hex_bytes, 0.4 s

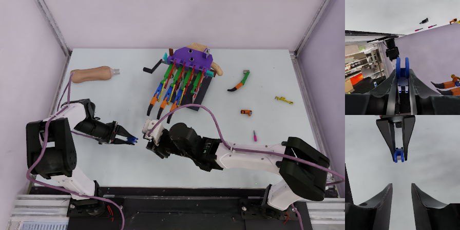R -89 809 365, -84 39 37, 33 -15 93, 28. L -166 853 395, 76 64 -7, 27 -21 94, 16. Camera 958, -1 86 51, 100 1 0

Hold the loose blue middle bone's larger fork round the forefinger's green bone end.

80A7FE7FF7FC7FD817AA0800800800800800800FFF
